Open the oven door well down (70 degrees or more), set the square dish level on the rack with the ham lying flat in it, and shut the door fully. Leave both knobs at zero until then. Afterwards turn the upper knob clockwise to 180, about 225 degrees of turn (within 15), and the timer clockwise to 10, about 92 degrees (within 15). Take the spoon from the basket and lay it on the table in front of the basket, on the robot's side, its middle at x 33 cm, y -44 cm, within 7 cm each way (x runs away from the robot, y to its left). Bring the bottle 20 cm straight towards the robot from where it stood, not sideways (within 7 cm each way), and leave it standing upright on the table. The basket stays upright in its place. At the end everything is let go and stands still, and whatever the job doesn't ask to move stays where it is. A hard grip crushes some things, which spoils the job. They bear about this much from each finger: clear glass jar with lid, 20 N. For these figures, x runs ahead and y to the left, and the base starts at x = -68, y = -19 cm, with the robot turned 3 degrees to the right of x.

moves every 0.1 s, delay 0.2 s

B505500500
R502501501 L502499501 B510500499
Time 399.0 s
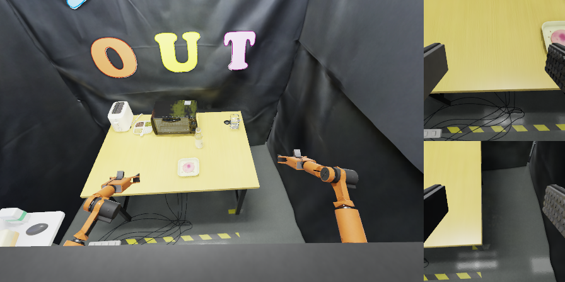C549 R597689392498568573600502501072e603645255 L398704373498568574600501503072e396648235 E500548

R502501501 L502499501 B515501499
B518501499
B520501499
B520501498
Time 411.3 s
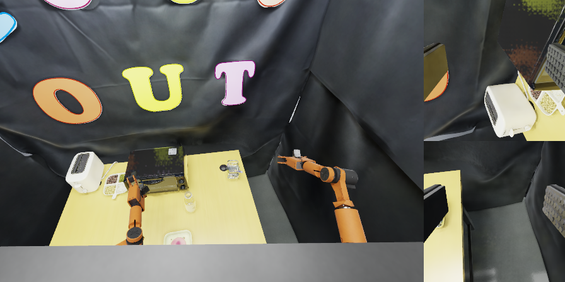C549 R593694392497568573600502502072e601649255 L407701366470535589521593470072e378649242 E500548

L511492496504505506500e497499501
L504498499501502502500e498500500
hold
hold
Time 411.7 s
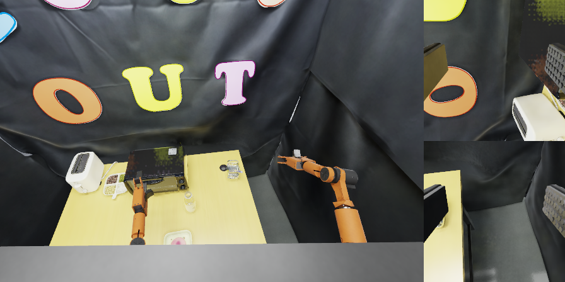C549 R593694392497568573600502502072e601649255 L413696364475524594506597476072e377649243 E500548

hold
hold
R500507500e500507500 L500507500e500507500
R500514500e500514500 L500514500e500514500
R500518499e500518500 L500518499e500518500
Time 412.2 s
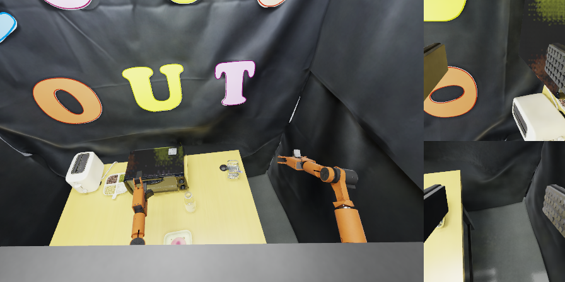C549 R593694392497568573600502502072e601650255 L413696364475525594506597476072e376649243 E500548

R500517500e500518500 L500518500e500518500
R500517500e500518500 L500518500e500518500
R500518500e500518500 L500517500e500518500
R500518500e500518500 L500518500e500517500
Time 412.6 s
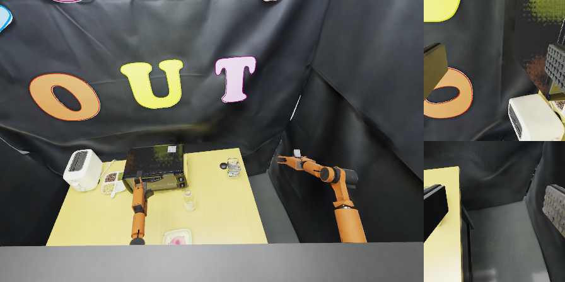C549 R597694391498568573600502501072e604650254 L417696364476524594505597476072e379649243 E500548

R500518500e500517500 L500518500e500517500
R500518500e500517500 L500518500e500517500
R500518500e500518500 L500518500e500518500
R500518500e500518500 L500517500e500518500
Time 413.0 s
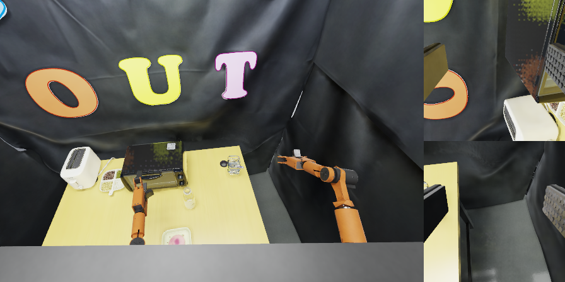C549 R597696394497568573600502502072e604652257 L417698366475525594505597476072e380651244 E500548

R500518500e500518500 L500518500e500518500
R500518500e500518500 L500518500e500518500
R500517500e500518500 L500518500e500518500
R500517500e500518500 L500518500e500518500
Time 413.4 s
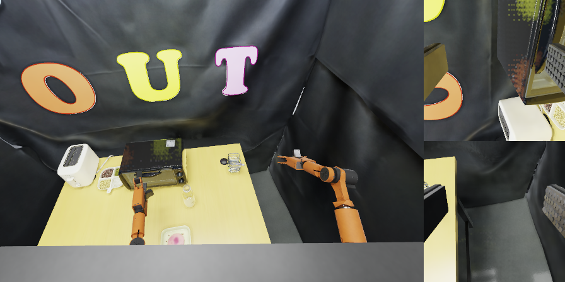C549 R596697392498568573600502501072e603653255 L416699365475525594505597476072e378652244 E500548

R500518500e500518500 L500518499e500518500
R501518500e500517500 L500517500e500517500
R500518500e500517500 L500518500e500517500
R500518499e500518500 L500518500e500518500
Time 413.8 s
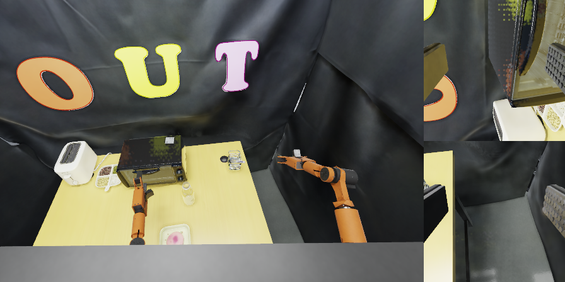C549 R597692395498568573600502501072e604648258 L417694367475525594505597476072e380647246 E500548

R500518500e500518500 L500518500e500518500
R500518500e500518500 L500518500e500518500
R500512500e500512500 L500512500e500512500
R500506500e500506500 L500506500e500506500
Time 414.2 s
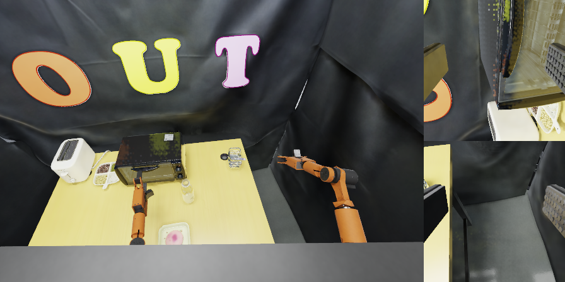C548 R594694396497568573600502502072e602649259 L415696367475525594505597476072e378648246 E500548

R500503500e500503500 L500503500e500503500
R499503500e500504500 L500503500e499504500
R499503500e500505500 L500503500e499505499
R500503500e501506500 L500502500e499506499
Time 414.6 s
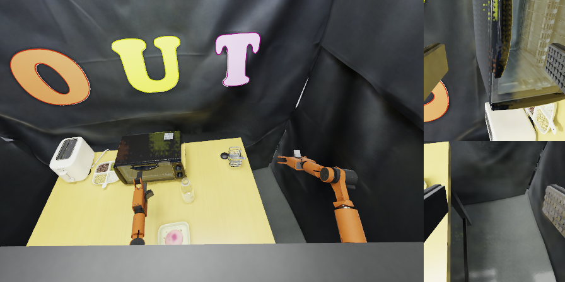C549 R598691394497568573600502501072e605647257 L418694366475525594505597476072e381646245 E500548

R500503500e501505500 L500503500e499505500
R500503500e500504500 L500503500e499504500
R500503500e500505500 L501503500e499505500
R500503500e500506500 L500503499e499505500
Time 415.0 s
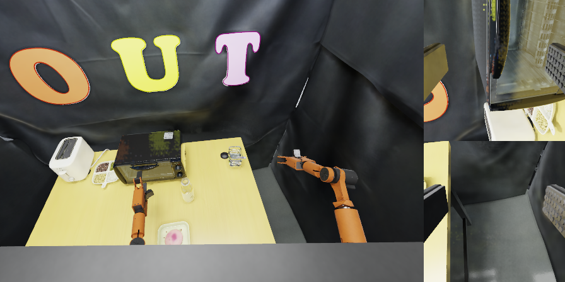C549 R598691394497568573600502502072e605647257 L418693366475525594505597476072e381646245 E500548

R501504500e500504500 L499504500e499504500
R500503500e500503500 L500503500e500503500
R500503499e500504500 L500503500e500504500
R500503500e500505500 L500503500e499505500
